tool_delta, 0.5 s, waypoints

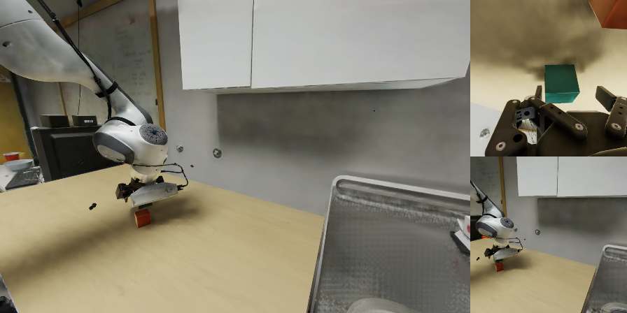R -360 325 629, -44 77 47, -75 -3 -66, 88. Camera 365, 0 24 97, 100 -2 0

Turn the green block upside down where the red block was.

R505485518502500498435
